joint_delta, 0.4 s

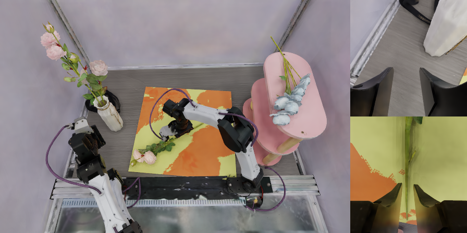R joints 50 121 92 -60 -1 -72, 275 -25 40, -1 4 -100, 85 52 1, 19. L joints 31 21 28 -32 5 2, 191 402 171, 82 38 -43, 42 -91 0, 40. Camera -156 13 955, 49 2 -87, -1 -100 -3

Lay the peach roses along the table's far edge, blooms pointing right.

R501505503504505502501 L500500500500500500501
